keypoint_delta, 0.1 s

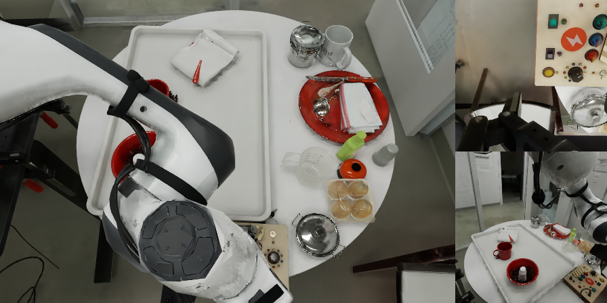R 49 591 49, 28 96 -1, 5 0 100, 84. Camera 741, -1 89 45, 100 1 0

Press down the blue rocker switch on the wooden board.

R499502501499499504499500495
